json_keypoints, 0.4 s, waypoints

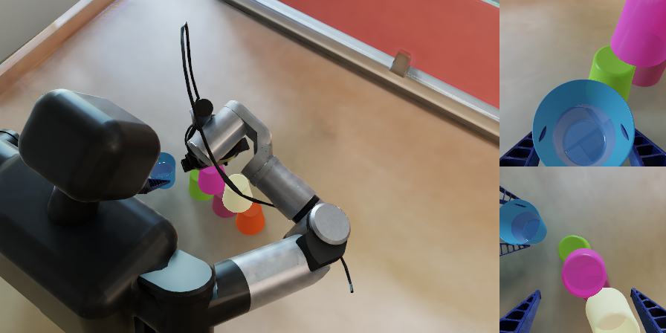R 361 21 216, 22 37 -90, 85 -52 -1, 90. L 318 164 89, 70 -47 -54, -56 -83 0, 73. Camera -126 -432 1300, 42 29 -86, 57 -82 0
{"right": {"points": [333.7, -23.4, 324.3, 313.9, 50.3, 216.6, 407.5, -7.4, 216.0]}, "left": {"points": [234.8, 220.4, 153.7, 292.2, 124.9, 89.0, 344.5, 202.2, 88.7]}}

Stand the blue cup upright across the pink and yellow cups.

{"right": {"points": [333.4, -53.7, 365.0, 316.8, 23.6, 259.4, 410.1, -34.1, 259.5]}, "left": {"points": [265.3, 229.6, 178.3, 320.3, 134.0, 114.2, 372.2, 203.4, 113.8]}}
